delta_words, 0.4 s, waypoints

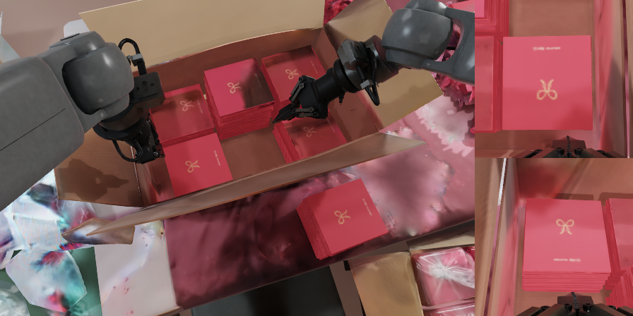R 109 646 339, -60 79 -11, -30 -10 95, 0. L -122 632 250, 16 98 6, 31 1 -95, 0. Camera 910, 4 93 36, 100 -4 0

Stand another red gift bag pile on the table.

R left 28 down 65 away 14 ccw 1 tipright 2 L left 32 down 55 away 23 tipnear 4 ccw 1 tipleft 9
